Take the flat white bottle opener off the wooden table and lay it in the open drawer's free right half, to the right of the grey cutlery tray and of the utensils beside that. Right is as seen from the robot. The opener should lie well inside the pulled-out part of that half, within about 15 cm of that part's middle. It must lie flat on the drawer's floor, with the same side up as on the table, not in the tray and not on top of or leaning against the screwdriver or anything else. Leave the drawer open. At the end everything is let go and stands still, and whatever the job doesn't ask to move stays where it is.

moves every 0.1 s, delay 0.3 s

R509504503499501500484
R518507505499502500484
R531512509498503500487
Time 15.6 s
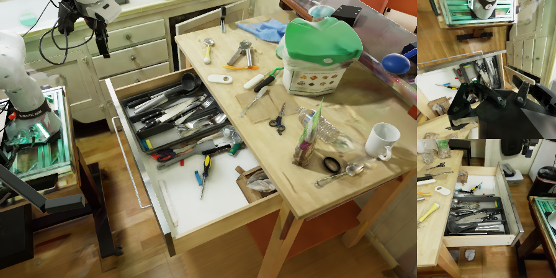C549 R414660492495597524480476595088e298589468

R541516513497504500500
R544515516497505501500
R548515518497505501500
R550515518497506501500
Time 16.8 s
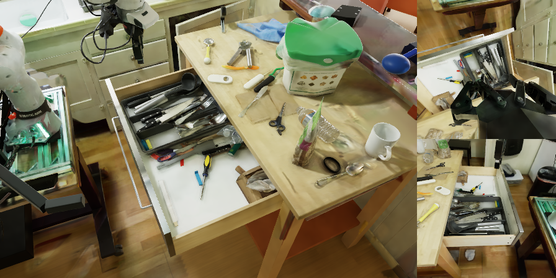C549 R444673500498599515490485598072e328581477

R550515518497506500500
R549514518498506500500
R549515518498506500500
R550515518497506500500
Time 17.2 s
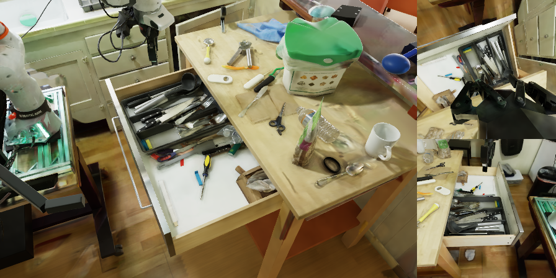C549 R454677503498599512494487599072e339581480

R548514517498506500500
R549515518497506500500
R550517518497506500500
R548516517497506500500
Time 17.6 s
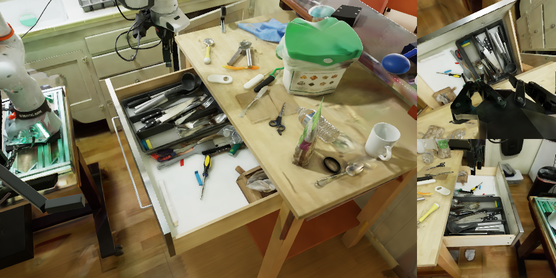C549 R466682507499600509498491600072e352584485

R549518517497506500500
R550519516497506499500
R547518515497505499500
R548519515497505500500
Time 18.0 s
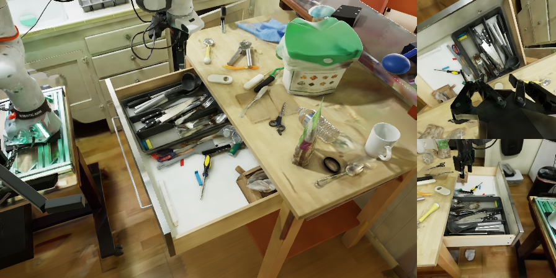C549 R478687511499600507503493600072e364588489

R548520515496506500500
R545519515496506500500
R543521514496505501500
R538519513497504501500
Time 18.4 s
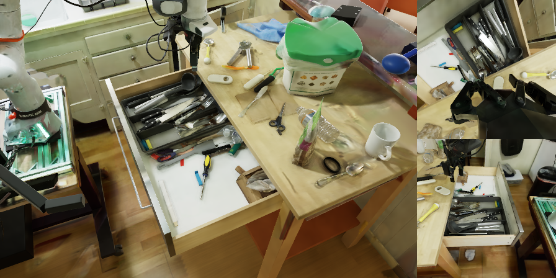C549 R490693514500600504507496600072e376595493

R534517511497503501500
R530514509498503501500
R522508507498502501500
R518506505
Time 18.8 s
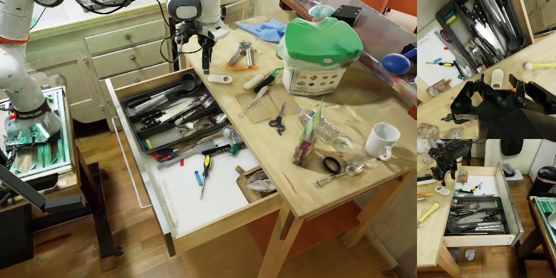C549 R501700518500600502511498599072e386604497

R515504504
R513503503
R511503502
R510503502
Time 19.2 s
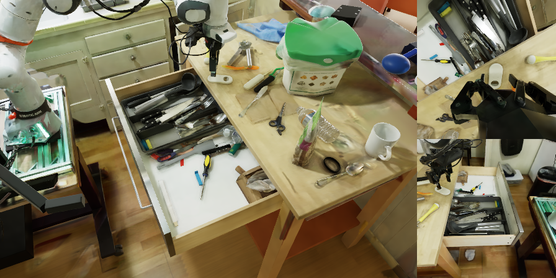C549 R508704520500600500512500599072e392611499

R510503501
R510503501
R508502501
R505500501
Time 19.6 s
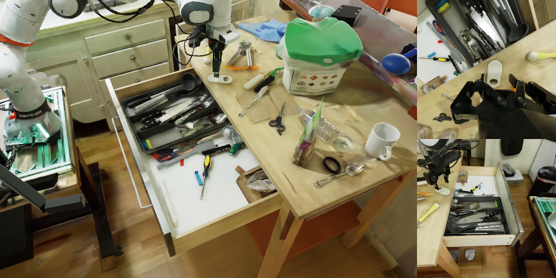C549 R510706521501600500512500599072e394614500

R503498501
R501497501
R500496500
R500497500
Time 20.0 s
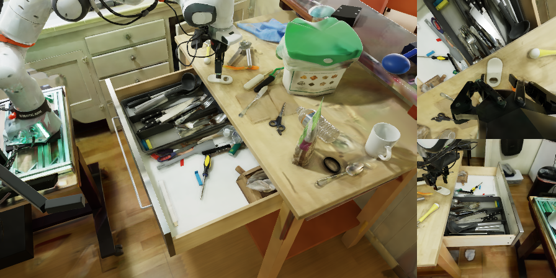C549 R513708521501600499512501599072e396617500

R500497500
hold
hold
hold
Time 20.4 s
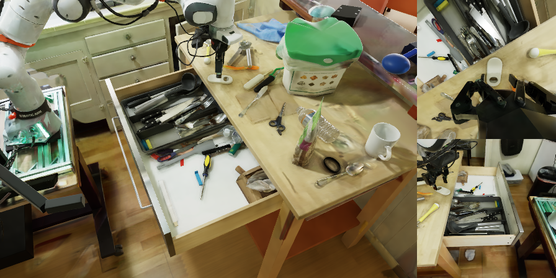C549 R513707521500600499512501599072e396617500

R499501502
hold
hold
hold
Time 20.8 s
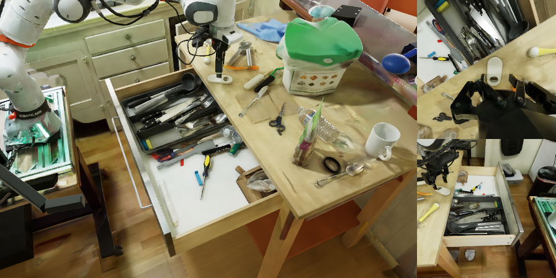C549 R513707521500600499513501599072e397618500

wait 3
R502509497
R505519495500501500500
R505526496
R505530497
R506527500
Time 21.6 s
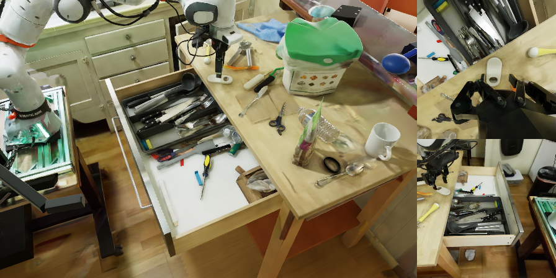C549 R513708521499600500513500599072e397618500

R505522501
R505515501
R504511501
R500500500500500500500
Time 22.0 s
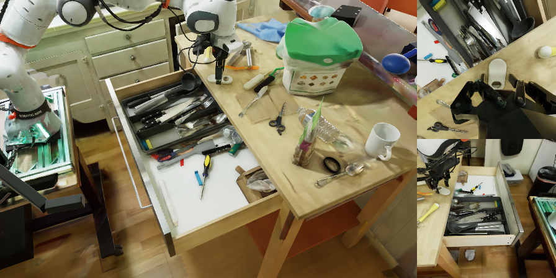C549 R513715520498600499514501599072e399621500

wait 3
R501500500500500499500
R503499500501500498500
R503499500501500498460
R503499500500500498460
R502500500500499498460
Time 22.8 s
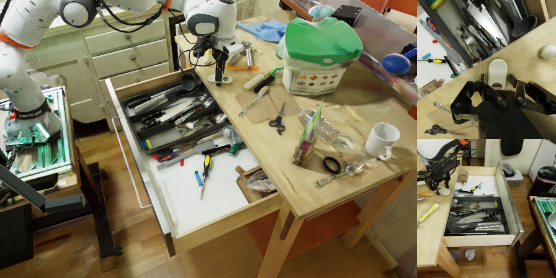C549 R513717520498600500514501599072e399622500

R500502500500499499460
R499504501500499499460
R499504501500499499460
R499504501500499499460
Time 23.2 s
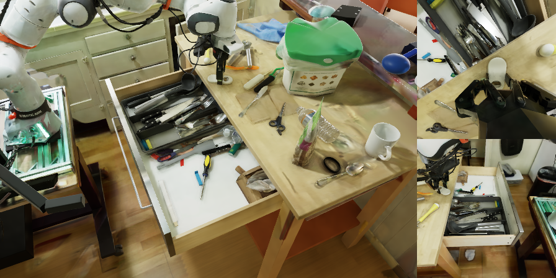C549 R514716520498600500515500599049e399622500

R499504501
R499504500
R499504500
R498504500
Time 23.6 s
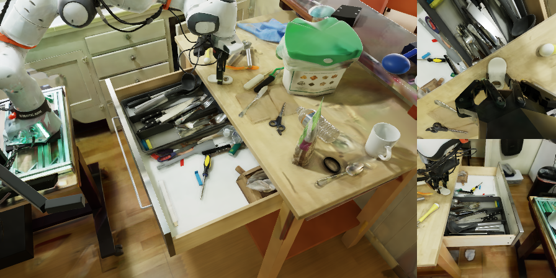C549 R514716520499600500515500599049e399621500

R498494500
R498484500
R498469496
R498453491
R498456491
R496465490
R496479492
R496489493
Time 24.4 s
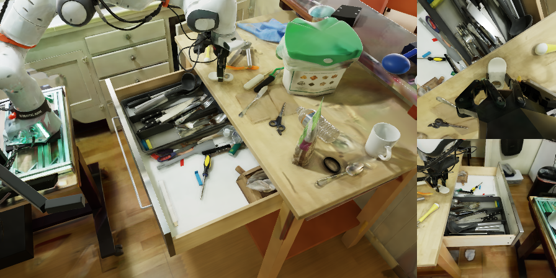C549 R515711520500600501515499599049e398620500

R496493494
R496493494
R497493494
R499493495
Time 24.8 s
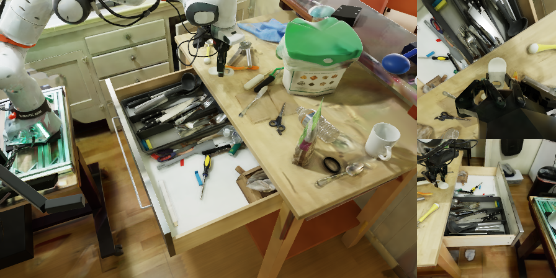C549 R514705520501600501515498599049e397618499

R499494496
R500496498
hold
hold
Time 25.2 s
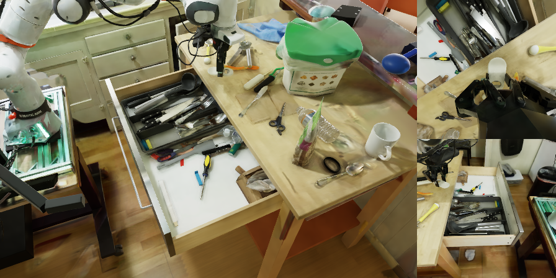C549 R514704518499600501514499599049e397618499

hold
hold
R500502501
R500502501
